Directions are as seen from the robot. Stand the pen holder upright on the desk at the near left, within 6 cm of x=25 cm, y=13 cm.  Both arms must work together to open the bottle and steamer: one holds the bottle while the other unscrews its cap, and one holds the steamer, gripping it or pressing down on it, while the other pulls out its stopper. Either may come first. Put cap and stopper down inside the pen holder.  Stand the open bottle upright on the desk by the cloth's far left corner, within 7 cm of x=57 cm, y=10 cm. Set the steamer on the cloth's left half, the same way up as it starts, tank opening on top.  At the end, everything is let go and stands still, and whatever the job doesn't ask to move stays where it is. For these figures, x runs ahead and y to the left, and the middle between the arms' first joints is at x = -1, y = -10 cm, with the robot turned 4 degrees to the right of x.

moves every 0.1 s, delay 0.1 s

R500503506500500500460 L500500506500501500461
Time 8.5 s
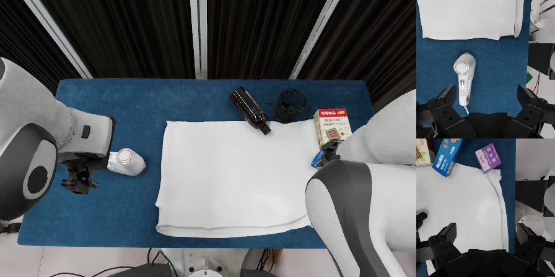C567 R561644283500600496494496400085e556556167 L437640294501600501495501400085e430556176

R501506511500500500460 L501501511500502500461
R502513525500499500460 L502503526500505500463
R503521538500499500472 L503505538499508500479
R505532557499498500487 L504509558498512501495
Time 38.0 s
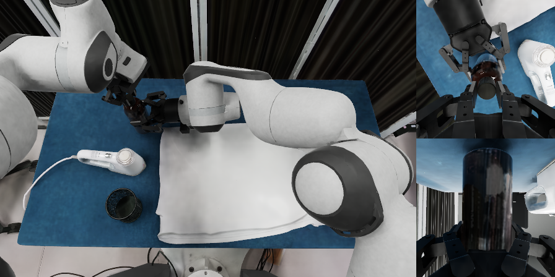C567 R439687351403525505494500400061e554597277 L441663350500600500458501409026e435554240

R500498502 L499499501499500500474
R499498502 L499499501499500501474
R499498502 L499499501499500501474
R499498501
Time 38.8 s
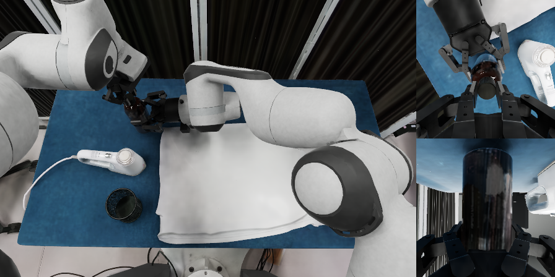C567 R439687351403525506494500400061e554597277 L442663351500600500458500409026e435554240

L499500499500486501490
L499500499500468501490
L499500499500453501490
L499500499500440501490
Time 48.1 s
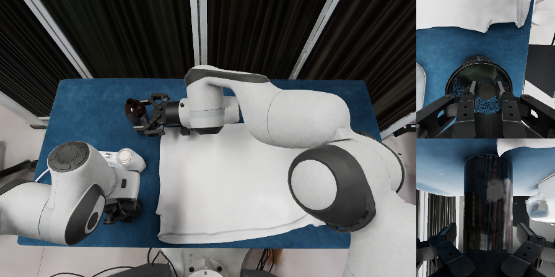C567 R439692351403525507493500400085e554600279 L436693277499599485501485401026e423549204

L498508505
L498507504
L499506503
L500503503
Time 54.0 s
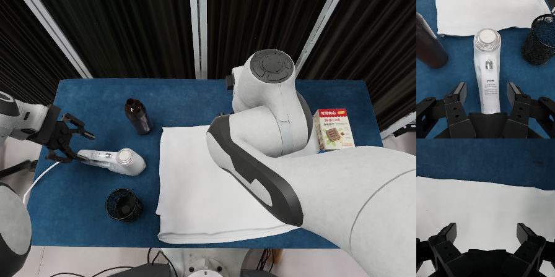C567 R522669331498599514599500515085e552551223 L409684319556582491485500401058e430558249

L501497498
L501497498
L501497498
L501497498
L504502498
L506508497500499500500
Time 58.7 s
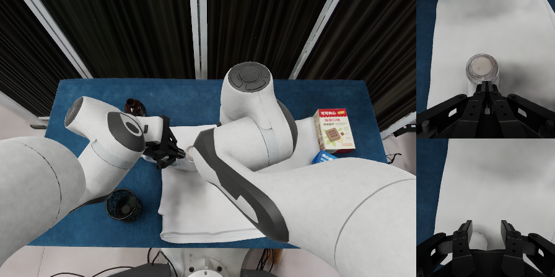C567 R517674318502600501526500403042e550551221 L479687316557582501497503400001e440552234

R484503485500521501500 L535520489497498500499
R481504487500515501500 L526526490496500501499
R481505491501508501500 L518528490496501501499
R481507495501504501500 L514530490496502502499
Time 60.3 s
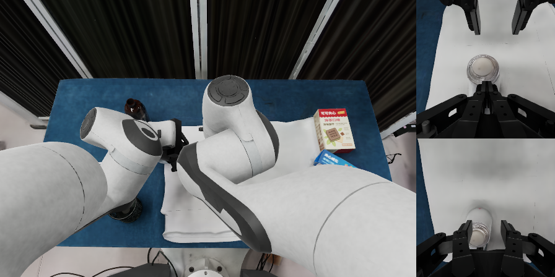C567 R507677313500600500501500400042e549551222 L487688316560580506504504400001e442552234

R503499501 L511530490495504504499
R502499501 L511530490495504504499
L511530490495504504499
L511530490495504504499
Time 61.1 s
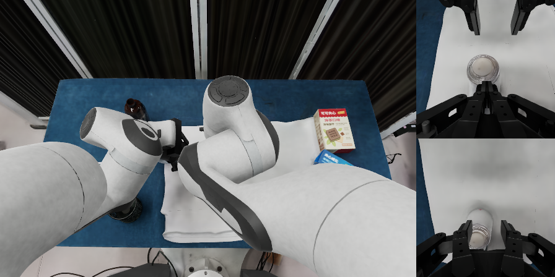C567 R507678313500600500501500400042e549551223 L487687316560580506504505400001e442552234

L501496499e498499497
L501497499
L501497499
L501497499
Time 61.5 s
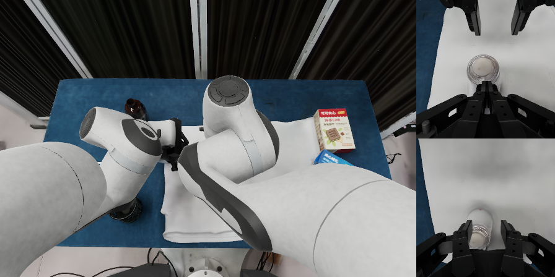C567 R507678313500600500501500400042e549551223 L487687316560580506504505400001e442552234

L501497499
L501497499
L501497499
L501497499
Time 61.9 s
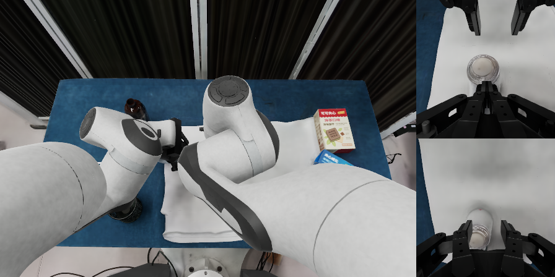C567 R507678313500600500501500400042e549551223 L487687316560580506504505400001e442552234

L501497498
L501497498
L501497498
L501497498
L501497498
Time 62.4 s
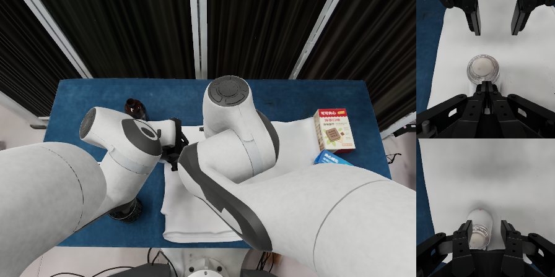C567 R507678313500600500501500400042e549551223 L487687316560580506504505400001e442552234

L500497498
L500497498
L500497499
L500498499
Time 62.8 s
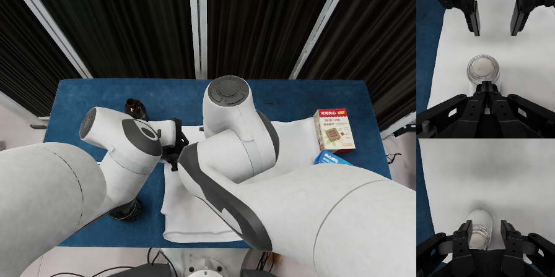C567 R507678313500600500501500400042e549551223 L487687316560580506504505400001e442552234

L500498499
L500498500
L500498500
hold
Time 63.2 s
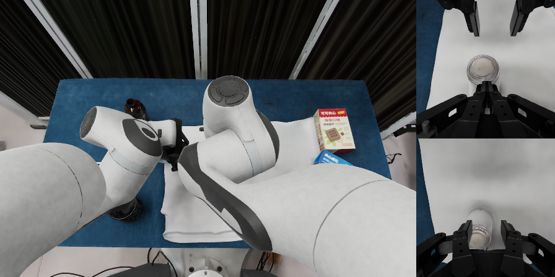C567 R507678313500600500501500400042e549551223 L488687316559580506504504400001e442552233

hold
hold
hold
hold
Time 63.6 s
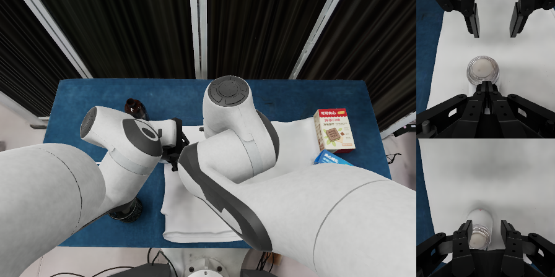C567 R507678313500600500501500400042e549551223 L488687316560580506504504400001e442552233

hold
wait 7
R501497501 L499497500
R502494502 L497494500
R504487504 L491490500
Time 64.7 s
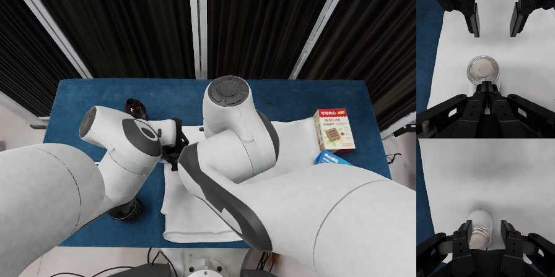C567 R507678313500600500501500400042e549551223 L487686316559580506504504400001e441552233

R505480507 L485486501499500500499
R505477507 L474486501498501501540
R506476505 L467488501497501501540
R505480501 L464493501496501500540
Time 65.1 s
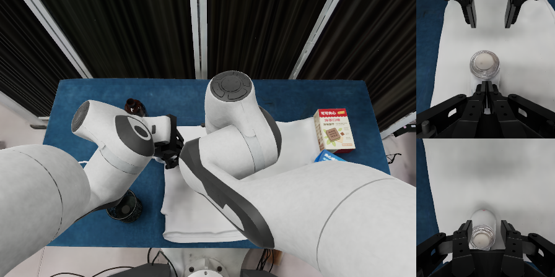C567 R508676316500600501499501400042e549551223 L482683316558582504502503400009e438551231

R503484498 L465498501497501500540
R502488496 L475503500497501500528
R502490495 L484505500498501500515
R502490495 L494504500
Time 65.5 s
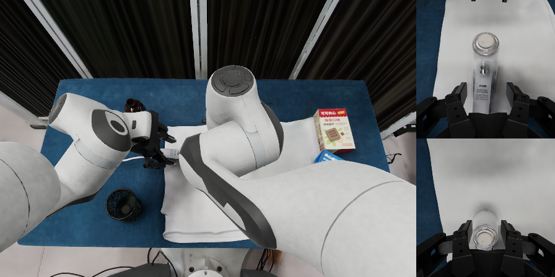C567 R509674317501600501499501400042e549551221 L472682317557582502502500400057e435551230

R501490495 L499504501
R501491497 L500504501
R500493498 L500504502
R499496498 L500504502
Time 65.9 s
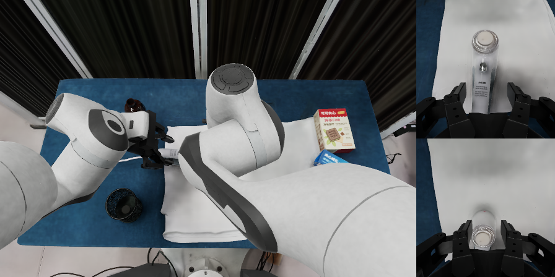C567 R510672316501600501501501400042e549551220 L471682316557582501502500400058e435551230

L500504502
L499504502
R499503500 L499504502
R500503500 L499503503
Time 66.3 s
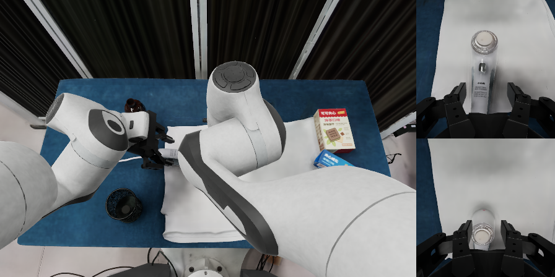C567 R509671316501600500501500400042e549550219 L471683316557582501502499400058e435551230

R500503500 L499503503
R500503500 L500502504
R499503500 L501500504
R499503500 L501499504
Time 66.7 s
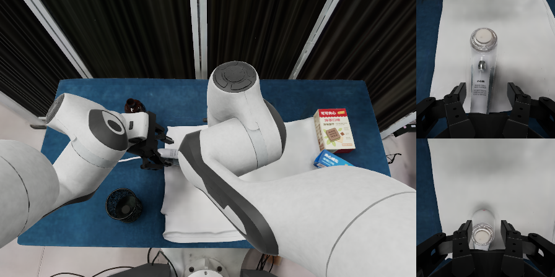C567 R510671316501600500501500400042e549550219 L470684316557582500501499400058e435551231

R499502500 L502499502
R499502500
R499502501
R499502501
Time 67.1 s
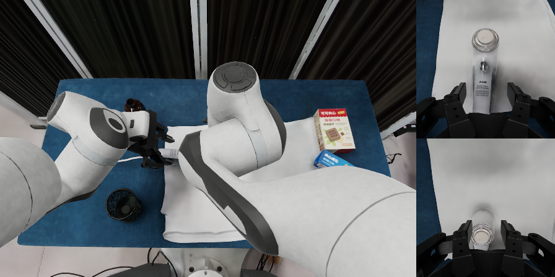C567 R510671315501600500501500400042e549550219 L471683317557582500501499400058e436551231

R499501501
R499501501
R499501501 L503504500
R499501501 L506508501500501500500
R499501501 L513518503500502500500
R499501501 L520527505501503499500
R499501501 L523531507501503499500
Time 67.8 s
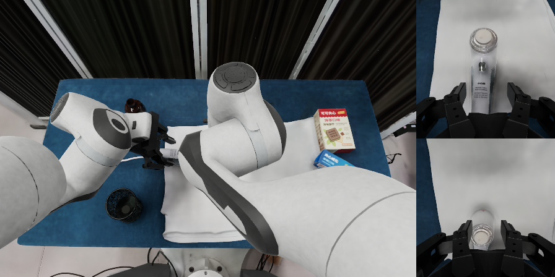C567 R510671315501600500501500400042e549550219 L472685316557582499499500400058e437552233

R499501501 L522533507500503500500
R499500501 L517525507
L513517507
L508507506
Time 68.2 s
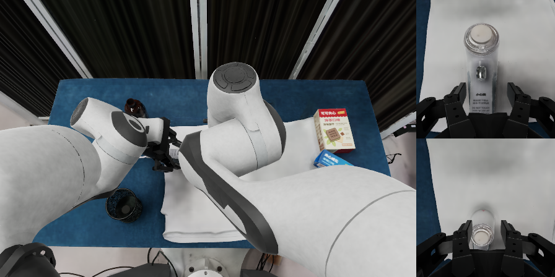C567 R510671315500600500501500400042e549550219 L477694316557582496495499400058e444555240

L506501505
L505497504
L505497504
L505497503
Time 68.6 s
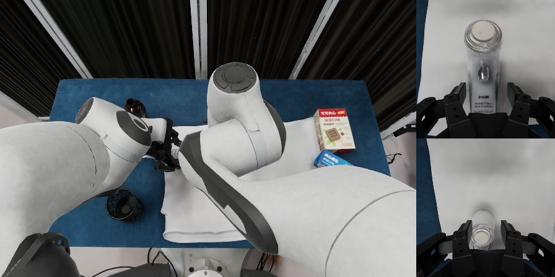C567 R509671315500600500501500400042e549550219 L478696317556583496494499400058e446556242

L505497503
L503498502
L502498502
L499499501501499500460
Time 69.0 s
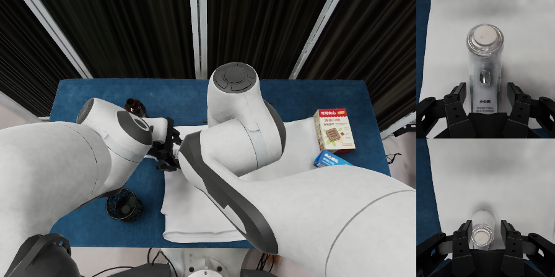C567 R509671315500600500501500400042e549550219 L479695318557582497495499400058e446556242

L498499501501499500460
L498500501500500501460
L498500500500500501460
L499500499500500501466
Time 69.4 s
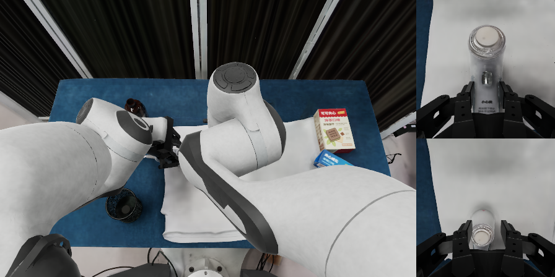C567 R509671315500600500501500400042e549550219 L479695318558582498496500400034e446556242

L499500499500500501466
L499500499500500501466
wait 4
L499498499
L499496499
L499490499
L499485499
L499480499
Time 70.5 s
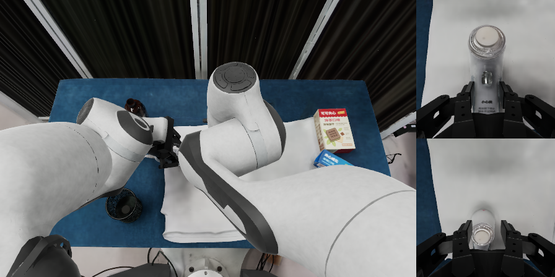C567 R509671315500600500501500400042e549550219 L479695318557582498495500400034e446556242

L499476498
L500475497
L503474496499499497490
L504477495499499497490
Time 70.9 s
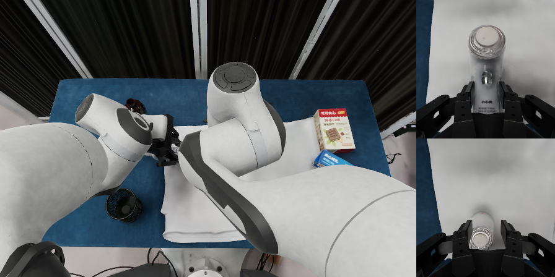C567 R509671315500600500501500400042e549550219 L478693319555584498495501400034e445555240

L505480495499499497490
L505483495498499497490
L505484495498499497490
L505485495498499497490
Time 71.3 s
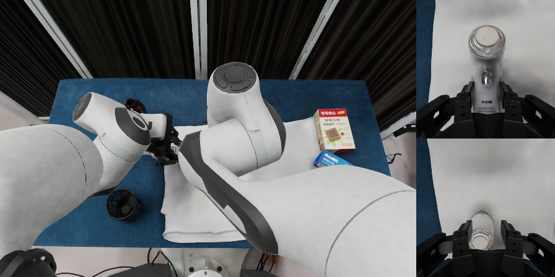C567 R509671315500600500501500400042e549550219 L478691319555584498495501400034e444554239

L505485495499499497490
L505485496499499497490
L504488496499500497490
L503492497
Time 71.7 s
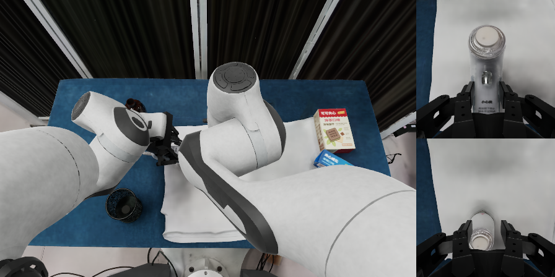C567 R509671315500600500501500400042e549550219 L479689319556583498496501400034e442554238

L501497498
hold
L500503501
L500503501
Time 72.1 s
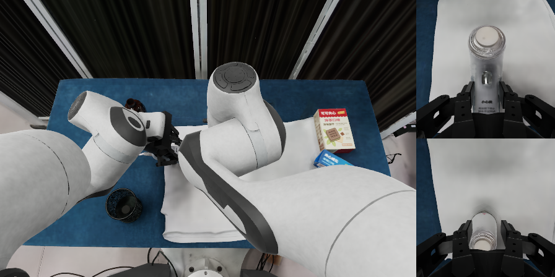C567 R509671315500600500501500400042e549550219 L479687317557582498496500400034e441553236

L500503502
L500503502
L500503502
L500503502
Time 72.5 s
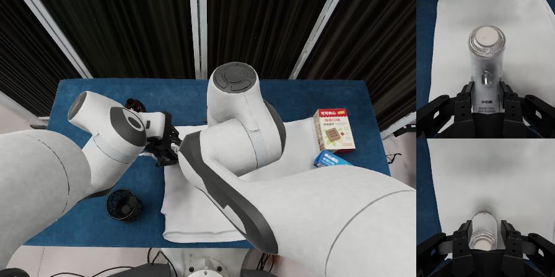C567 R509671315500600500501500400042e549550219 L479687317557582498496500400034e441553236

L500503502
L500503502
L500503502
L500502502
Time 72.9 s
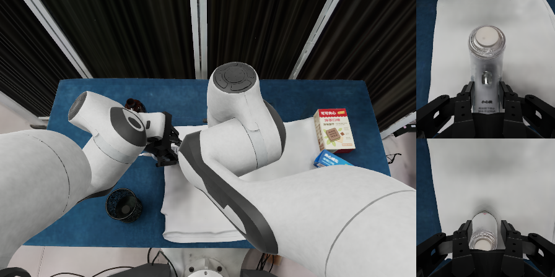C567 R509671315500600500501500400042e549550219 L479687317557582497496500400034e441553236

L500501503
L501500503
L501499503
L501499503
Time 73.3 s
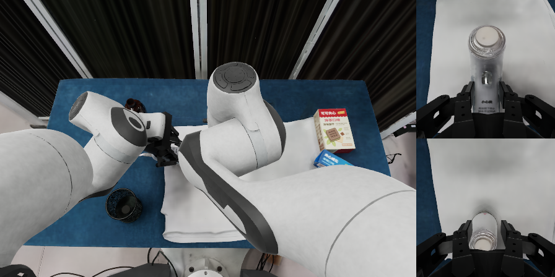C567 R509671315500600500501500400042e549550219 L479688318557582497496500400034e441553236

hold
hold
hold
hold
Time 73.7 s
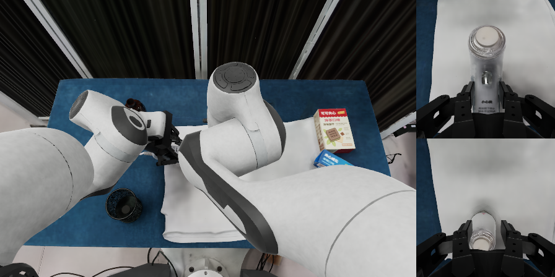C567 R509671315500600500501500400042e549550219 L479688318557582497496500400034e442553237

hold
hold
hold
hold
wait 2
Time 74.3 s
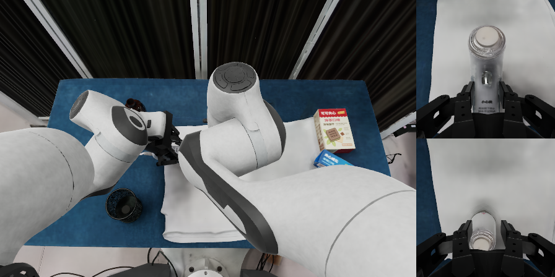C567 R509671315500600500501500400042e549550219 L479688318557582497496500400034e442553237

hold
hold
hold
hold
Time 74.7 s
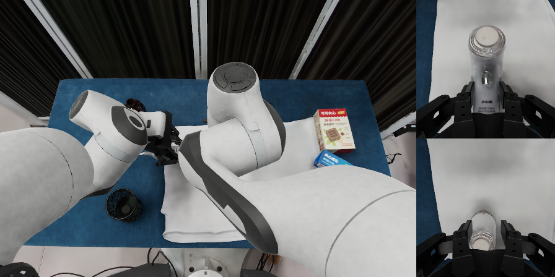C567 R509671315500600500501500400042e549550219 L479688318557582497496500400034e442553237

hold
hold
hold
hold
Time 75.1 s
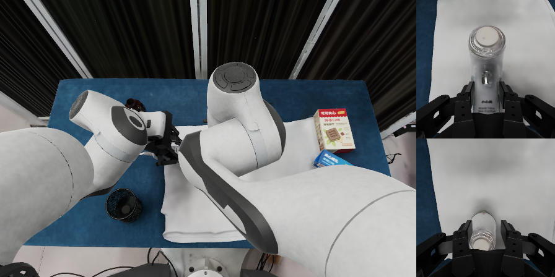C567 R509671315500600500501500400042e549550219 L479688318557582497496500400034e442553237

hold
L502500499
L505500499
L512500498500499500490
L517500497
L524501497500496500490
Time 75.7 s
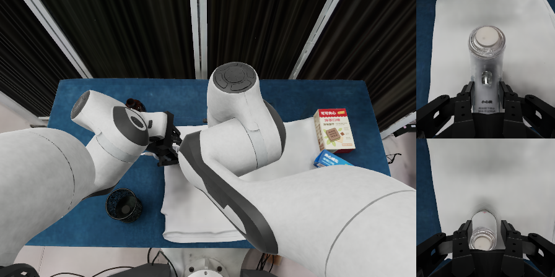C567 R509671315500600500501500400042e549550219 L481688317557582496494500400034e442553237

L530502497500494500490
L530505498501494500490
L527508497501494501490
R500502501 L519513498500495501490
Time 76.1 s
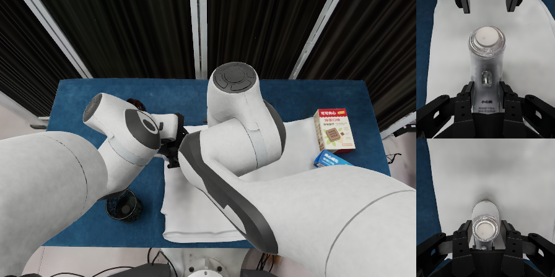C567 R509671315500600500501500400042e549550219 L488688316558581497496500400034e444553236

R500504501 L512516499500495501490
R500509502 L505518501500495501490
R500513502 L501519503501496502490
R500518503 L500517504502497502490
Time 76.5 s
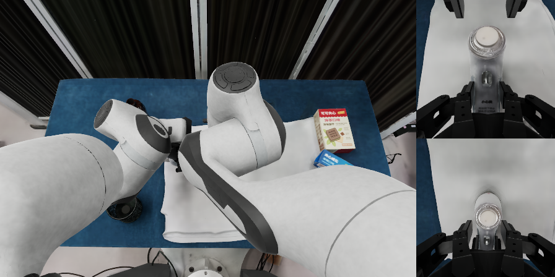C567 R509671315500600500501500400042e549550220 L492691315558581497498498400034e446554238

R500522504 L500515505502498502490
R500521505 L501512505503499501490
R500519506 L501509505503499501490
R502515505 L501507504503498501490
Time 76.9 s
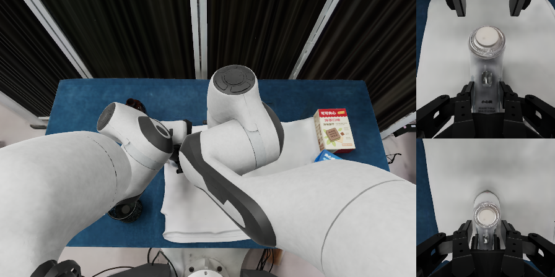C567 R509675315499600498501498400042e549551222 L492694315558582497499498400034e448556240

R502511505 L501505504503498501490
R503508505 L501504503503498501490
R503506505 L500504503503499501490
R503506505 L500504503
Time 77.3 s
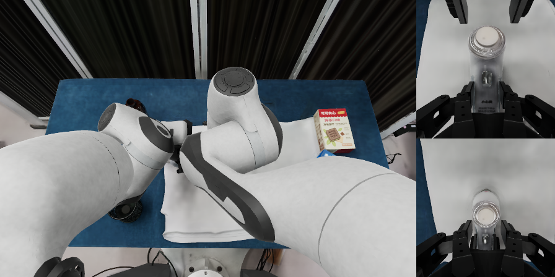C567 R508676315499600498501498400042e549551224 L492695315558581498499498400034e449556240

R503506505 L500504502
R503506504 L500503501
R502506502 L499503500
R502504501 L498503499
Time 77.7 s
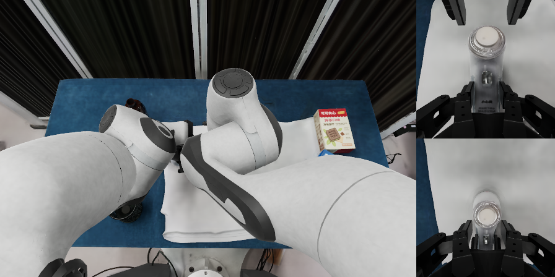C567 R509677316500600500502500400042e549552224 L493695316558582500500500400034e449556240

R501502500 L497503499
L497503499
L497503499
L497503499
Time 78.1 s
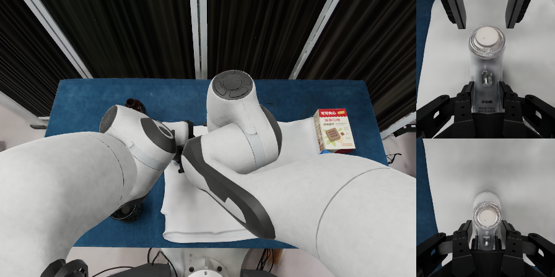C567 R509678316500600500501500400042e549552225 L493695316558582500500500400034e449556240

L497503499
L497503499
L497503499
L497503499
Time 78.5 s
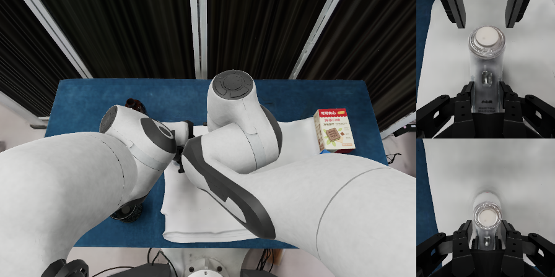C567 R509678317500600500501500400042e549552225 L493695316558582500500500400034e450556240

L497502499
L497502499
L497502499
L497502499
L498502499
